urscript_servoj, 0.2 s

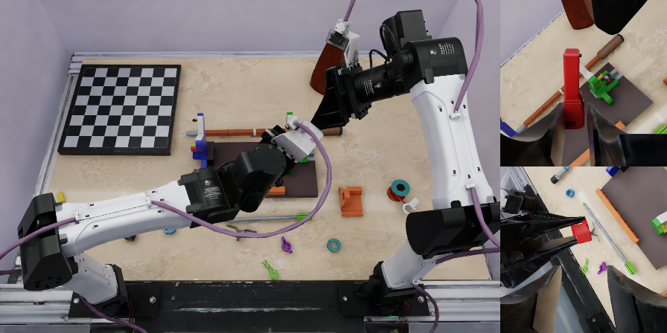R joints 8 93 113 -86 -52 -19, 273 -139 334, 14 82 -56, 67 -49 -55, 46. L joints -70 88 74 -8 -39 8, 257 -67 272, 84 -46 -29, -54 -76 -36, 20. Camera -165 -13 957, 48 1 -88, 0 -100 -1
servoj([0.1328, 1.6206, 1.9647, -1.4923, -0.9149, -0.3363]) # right
rq_move(120) # right
servoj([-1.2209, 1.5279, 1.2854, -0.1319, -0.6784, 0.1482]) # left
rq_move(198) # left

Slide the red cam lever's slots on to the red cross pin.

servoj([0.1541, 1.6056, 1.9181, -1.4504, -0.9879, -0.4591]) # right
rq_move(119) # right
servoj([-1.2219, 1.5258, 1.2847, -0.1346, -0.6810, 0.1477]) # left
rq_move(234) # left
